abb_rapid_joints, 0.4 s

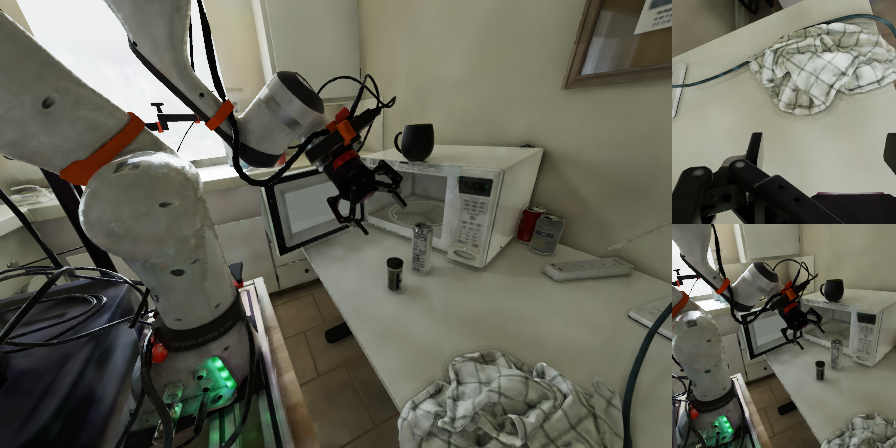R joints 4 -34 17 -167 -50 124 -22, 345 -46 275, 25 -70 -67, -89 11 -44, 89. Camera 93 -385 468, 36 84 -42, 90 -43 -9
MoveAbsJ [3.9,-33.7,16.7,-166.6,-49.7,124.4,-22.1], vmax, fine, tool0;
g_MoveTo 88.6;

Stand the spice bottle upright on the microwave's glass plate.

MoveAbsJ [5.4,-24.6,27.0,-168.9,-64.7,126.6,-14.1], vmax, fine, tool0;
